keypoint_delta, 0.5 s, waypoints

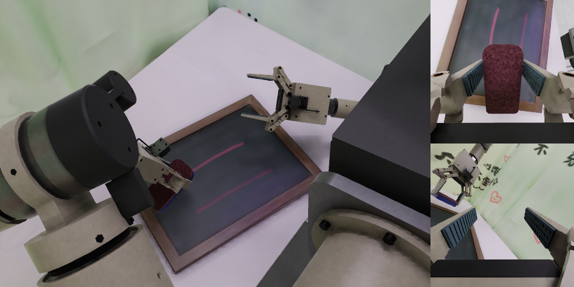R 64 678 591, -97 -22 -2, 13 -63 76, 75. L -81 763 444, 43 86 25, 68 -13 -72, 55. Camera 861, 0 82 57, 100 0 0

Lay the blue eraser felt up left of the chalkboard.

R500500500499503496500497503 L495503490468508526529493473
